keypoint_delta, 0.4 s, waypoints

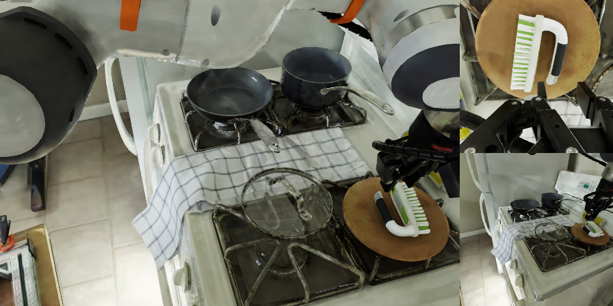R 277 466 425, -6 98 21, -97 -1 -25, 39. Camera 603, 0 69 73, 100 0 0

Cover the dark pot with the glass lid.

R387497479442479559464478529
